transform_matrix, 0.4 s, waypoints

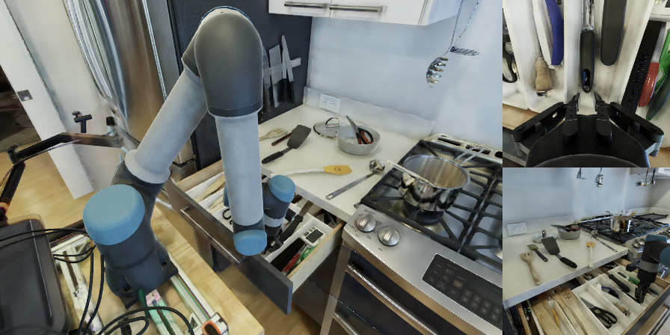R 354 -76 -126, -11 20 -97, 11 -97 -21, 28. Camera -68 -505 632, 55 60 -58, 72 -69 -3
matrix: 0.988 0.107 -0.112 0.354 0.128 -0.971 0.202 -0.076 -0.087 -0.214 -0.973 -0.126; gripper: 0.028

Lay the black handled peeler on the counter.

matrix: 0.988 0.109 -0.112 0.361 0.130 -0.971 0.202 -0.076 -0.086 -0.214 -0.973 -0.127
